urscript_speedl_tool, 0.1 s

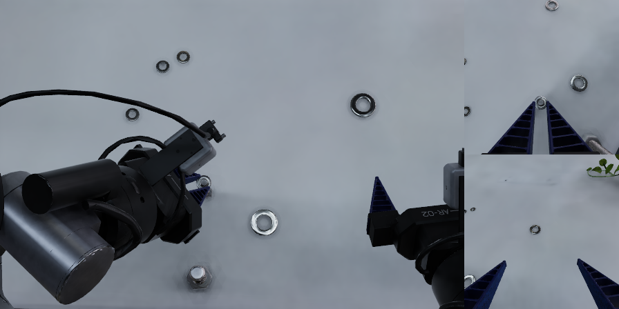R 226 767 196, -11 57 81, 99 2 12, 103. L -41 825 204, 50 77 38, 60 0 -80, 18. Camera 893, 0 96 28, 100 0 0

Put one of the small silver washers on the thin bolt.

speedl(in_tool([0.000, 0.000, 0.000, 0.00, 0.00, 0.00]), a=5) # right
rq_move(0) # right
speedl(in_tool([-0.022, -0.001, 0.033, 0.00, 0.00, 0.00]), a=5) # left
rq_move(255) # left
